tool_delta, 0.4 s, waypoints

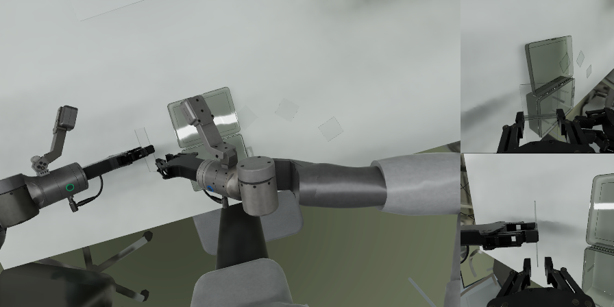R -145 609 -140, -72 69 0, 67 71 21, 19. L -202 647 -126, 67 71 21, 68 -70 21, 46. Camera 762, -1 98 -20, 100 1 0

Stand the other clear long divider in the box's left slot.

R494500538500500500501 L501502500500500500493
